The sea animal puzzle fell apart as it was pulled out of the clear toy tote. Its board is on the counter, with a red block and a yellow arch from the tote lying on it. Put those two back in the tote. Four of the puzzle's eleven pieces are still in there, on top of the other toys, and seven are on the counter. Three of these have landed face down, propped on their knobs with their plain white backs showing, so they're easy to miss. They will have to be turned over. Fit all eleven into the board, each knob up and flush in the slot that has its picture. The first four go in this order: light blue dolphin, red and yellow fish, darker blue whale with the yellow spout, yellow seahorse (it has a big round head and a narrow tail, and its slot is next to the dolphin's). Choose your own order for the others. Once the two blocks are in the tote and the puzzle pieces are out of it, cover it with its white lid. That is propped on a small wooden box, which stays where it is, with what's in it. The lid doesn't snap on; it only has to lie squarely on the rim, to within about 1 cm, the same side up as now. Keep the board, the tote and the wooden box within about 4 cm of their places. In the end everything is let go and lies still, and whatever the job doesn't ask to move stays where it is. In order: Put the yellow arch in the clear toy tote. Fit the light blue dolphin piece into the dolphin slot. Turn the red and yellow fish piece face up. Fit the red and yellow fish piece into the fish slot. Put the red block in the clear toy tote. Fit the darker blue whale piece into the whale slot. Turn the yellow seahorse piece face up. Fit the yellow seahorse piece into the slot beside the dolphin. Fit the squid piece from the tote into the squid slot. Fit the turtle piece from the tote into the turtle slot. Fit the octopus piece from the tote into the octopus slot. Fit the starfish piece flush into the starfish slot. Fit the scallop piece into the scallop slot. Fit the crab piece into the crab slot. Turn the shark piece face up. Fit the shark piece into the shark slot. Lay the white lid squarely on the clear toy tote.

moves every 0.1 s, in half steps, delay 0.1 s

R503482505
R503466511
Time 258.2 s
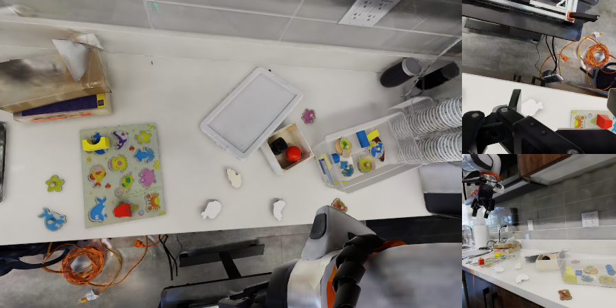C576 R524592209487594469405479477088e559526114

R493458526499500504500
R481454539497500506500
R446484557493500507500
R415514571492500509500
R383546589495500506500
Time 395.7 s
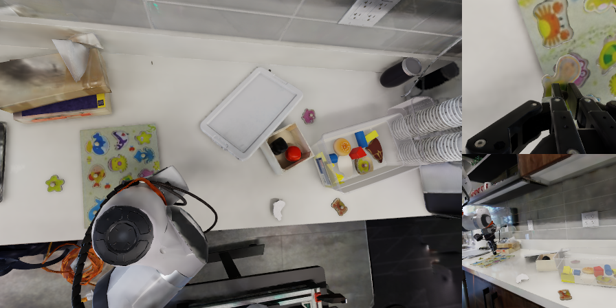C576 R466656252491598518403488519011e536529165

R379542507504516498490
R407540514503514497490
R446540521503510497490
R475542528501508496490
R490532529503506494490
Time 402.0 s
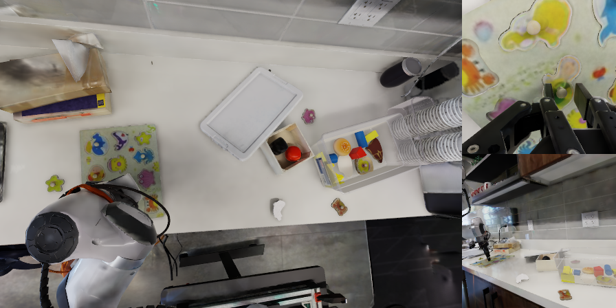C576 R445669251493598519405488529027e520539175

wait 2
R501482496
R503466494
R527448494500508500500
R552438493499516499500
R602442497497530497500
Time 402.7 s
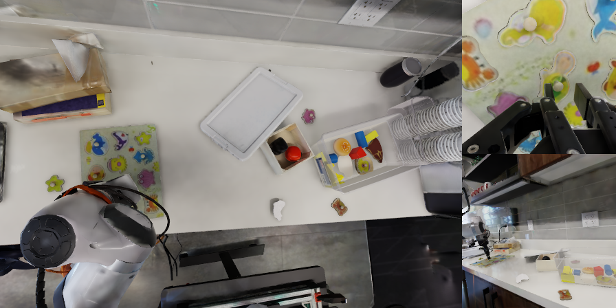C576 R445665251493598520406487530027e522537173

R639448501496542496500
R670458505493552496500
R685464507493558496500
R687466507494560497500
R685466507494562497500
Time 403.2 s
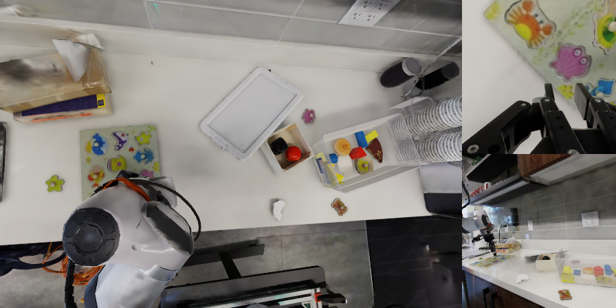C576 R471657255501598520418489556027e533530165

R682466507494560497500
R680466508494560497500
R679466510496560499500
R681466511496560499500
R679466513496560499500
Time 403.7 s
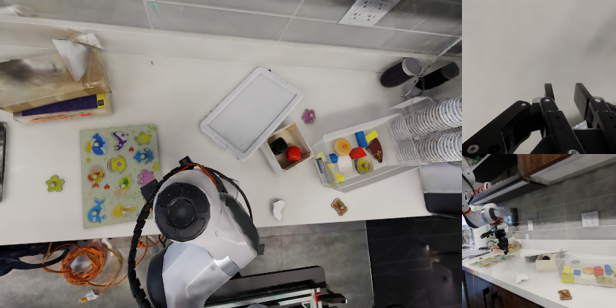C576 R506652258509598516446491584027e545525159

R676466513493560499500
R675466514493560499500
R674466516494560500500
R672464520494560500500
R671462525494560500500
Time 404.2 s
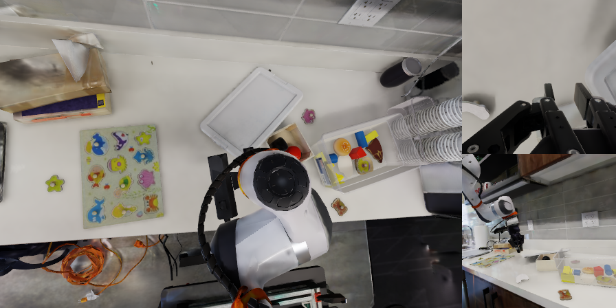C576 R540647261513599509483493598027e554524154

R670462529494560500500
R670462532494562500500
R669464533493562502500
R668468537493562502500
R668472543492562503500
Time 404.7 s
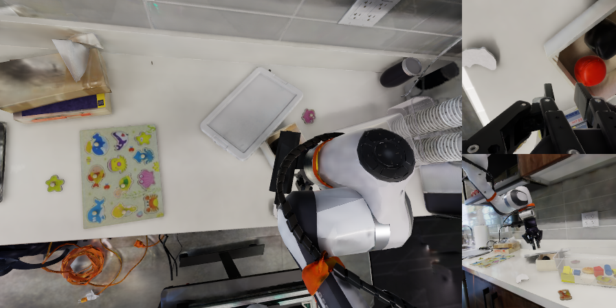C576 R574640263515599502522494597027e559524155

R668474546492562503500
R671478549492562503500
R673482550492560503500
R674490551492560503505
R674496551492560503505
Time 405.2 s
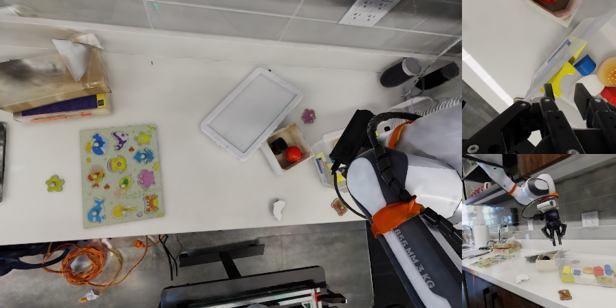C576 R608634266512599495558497581027e561527164

R676512550492560503500
R676526550492560503500
R661554548493554505500
R646576544493548505500
R608596538493534505500
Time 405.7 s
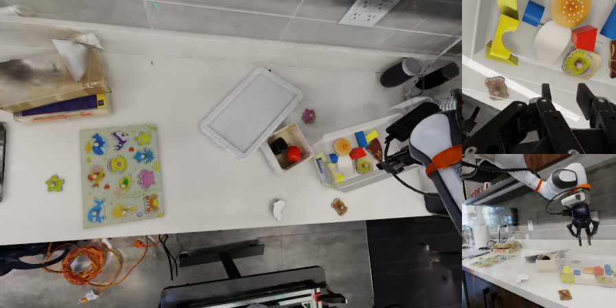C576 R640636269507599490585499553032e566536182

R575606533495522503500
R541592529496512504500
R519574527499506504500
R509546529
R506526529
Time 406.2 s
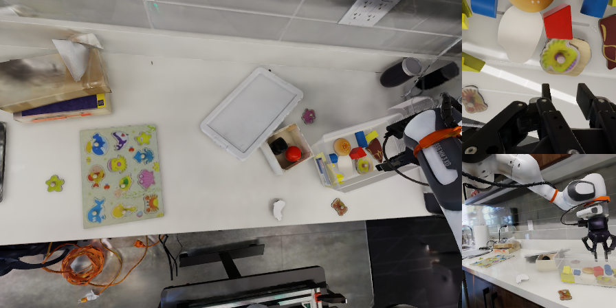C576 R652651269505599485591502541032e572547194

R506514529
R506512529506500503500
R506512524
R505512515
R503510508
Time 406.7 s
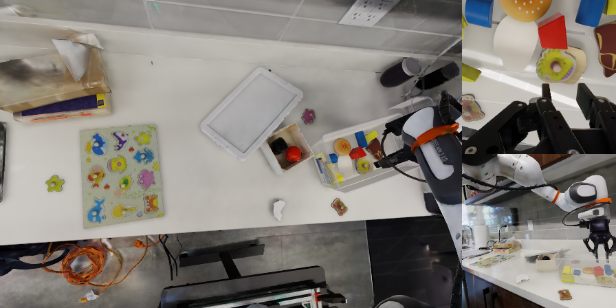C576 R652652272504599486592502540032e573549196

R502506504
hold
hold
R497496497
R497496497
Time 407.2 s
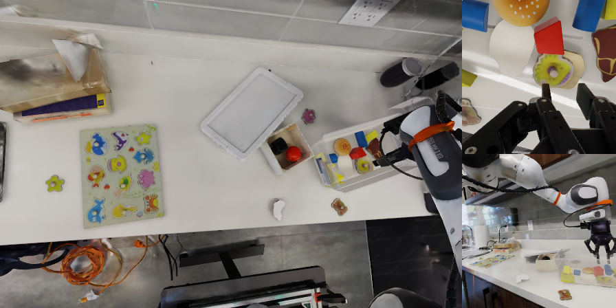C576 R653654273504599486591502541032e573551197

R497496497
R497496497
R497496497
R497496497
R497496497
R496512496
R494528495
R494552492
R492576491
R495578490
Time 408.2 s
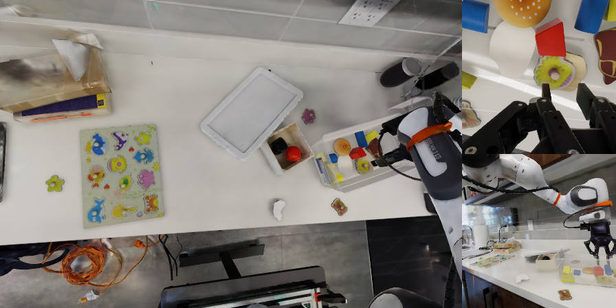C576 R652656273504599487591502541032e573551197

R500572492
R501554493
R503542494
R503528494
R501520496
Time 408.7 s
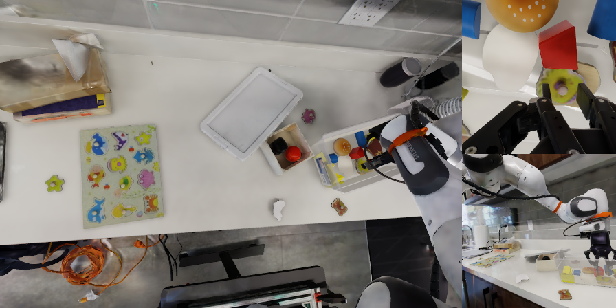C576 R652666272504599487591502541032e573554200

R500514497
R500512497
R500512497
R500512497
R500508497
R501506499
